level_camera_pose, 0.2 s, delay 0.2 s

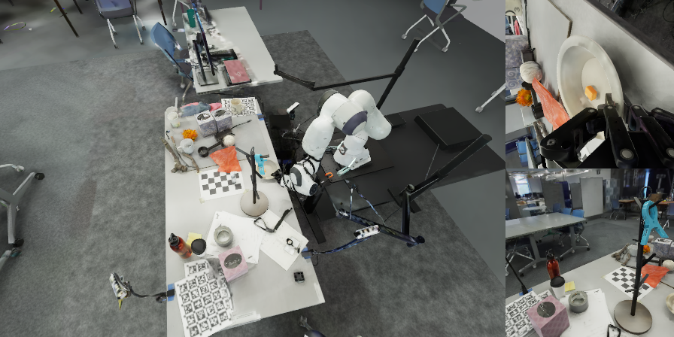R 133 1271 792, -55 57 61, 38 82 -43, 12. Camera 1298, 0 83 55, 100 0 0
R533818448445557561538582457012

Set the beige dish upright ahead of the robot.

R534817448445557561538582457013
